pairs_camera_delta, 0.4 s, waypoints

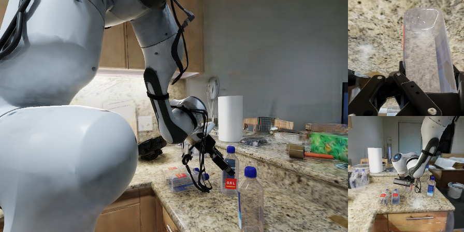R 217 210 690, 68 73 -4, 13 -7 99, 59. Camera 358, -3 -100 -6

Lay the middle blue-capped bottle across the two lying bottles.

position x=-28 y=-103 z=+12 rotation rx=+5.2 ry=+12.3 rz=+20.0 grip=-39
